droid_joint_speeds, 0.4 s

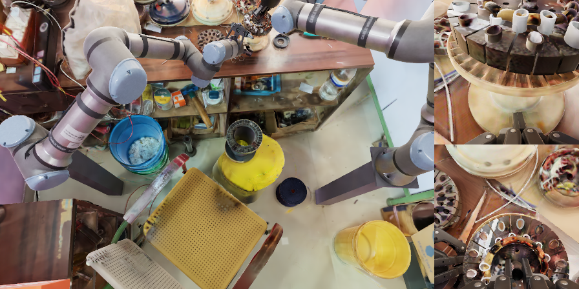R joints -36 -125 -74 -55 88 8, 574 -126 145, 18 19 -96, 72 -70 0, 14. L joints -140 -150 -72 4 102 -10, 530 -88 26, 64 -46 -61, -58 -81 1, 1. Camera -317 20 1063, 33 0 -94, 4 -100 1

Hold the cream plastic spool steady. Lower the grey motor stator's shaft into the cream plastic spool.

[0.00, 0.00, 0.00, 0.00, 0.00, 0.00, 1.00, 0.00, 0.00, 0.00, 0.00, 0.00, 0.00, 1.00]
